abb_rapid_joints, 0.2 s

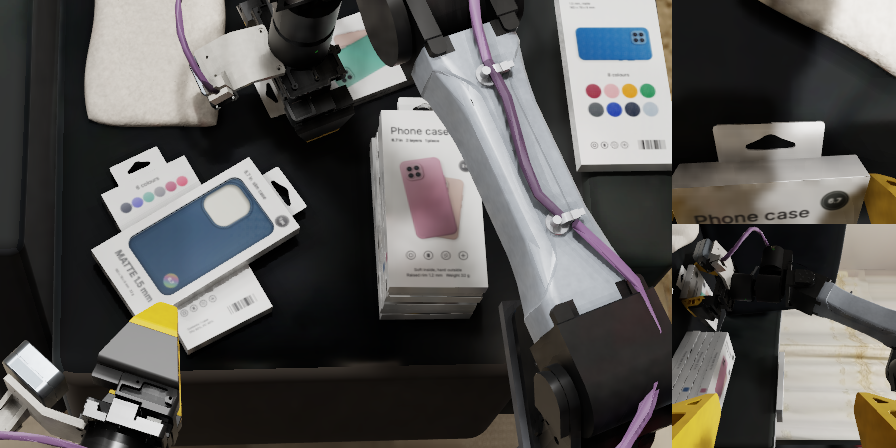R joints 131 181 117 63 63 -90, -277 334 222, 38 93 -1, -1 2 100, 67. L joints 108 176 113 -23 0 -92, -142 653 19, -3 7 -100, -34 94 7, 87. Camera -276 10 1229, 13 37 -92, 99 -9 10
T_ROB_R: MoveAbsJ [131.0,181.4,117.1,63.1,63.0,-89.8], vmax, fine, tool0;
T_ROB_R: g_MoveTo 66.7;
T_ROB_L: MoveAbsJ [107.7,175.8,112.6,-22.7,-0.2,-92.1], vmax, fine, tool0;
T_ROB_L: g_MoveTo 87.4;

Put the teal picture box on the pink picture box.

T_ROB_R: g_MoveTo 67.0;
T_ROB_L: MoveAbsJ [107.8,177.6,117.5,-25.5,0.0,-92.0], vmax, fine, tool0;
T_ROB_L: g_MoveTo 80.0;
